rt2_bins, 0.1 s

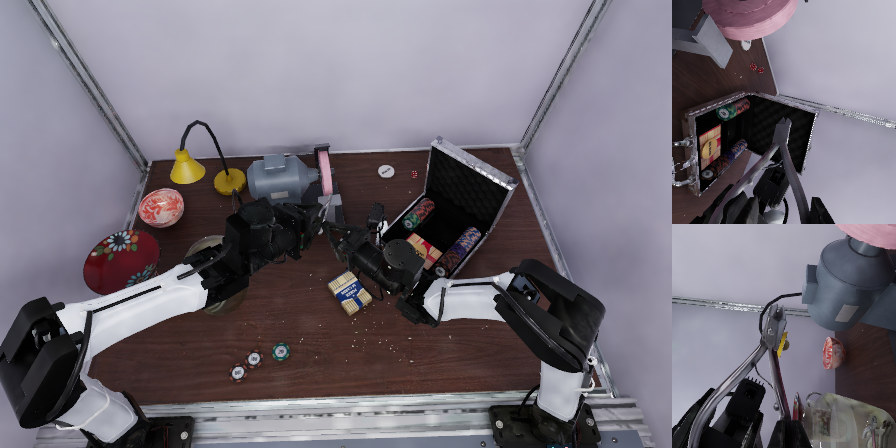R 356 16 209, 69 72 4, 11 -5 -99, 7. L 363 38 248, 71 -63 -31, 31 -11 94, 33. Camera -90 -2 882, 56 0 -83, -3 -100 -2

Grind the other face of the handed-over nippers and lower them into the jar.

0 128 128 128 128 128 128 255 127 127 128 128 128 127 168
